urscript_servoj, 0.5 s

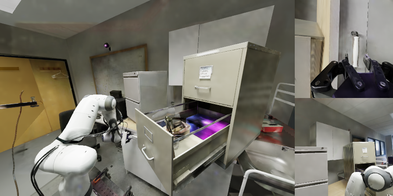R joints 24 43 7 -119 -127 122 62, 616 207 -56, 88 -25 -41, -43 -4 -90, 41. Camera -86 -495 639, 81 54 -24, 54 -84 -5
servoj([0.4122, 0.7571, 0.1224, -2.0849, -2.2198, 2.1267, 1.0876])
rq_move(131)

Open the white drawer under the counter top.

servoj([0.3665, 0.8682, 0.1012, -1.9306, -2.2519, 2.1980, 1.0634])
rq_move(158)
